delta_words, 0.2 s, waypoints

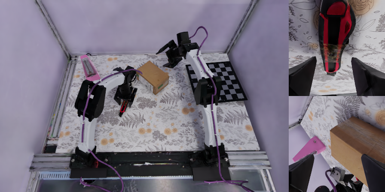R 97 805 743, -50 72 49, 51 70 -51, 84. L -129 932 498, 1 100 1, 97 0 -24, 60. Camera 958, -1 86 51, 100 1 0

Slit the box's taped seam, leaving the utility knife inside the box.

R up 3 tipaway 0 L left 3 down 8 near 4 tipnear 1 tipleft 1 close 16
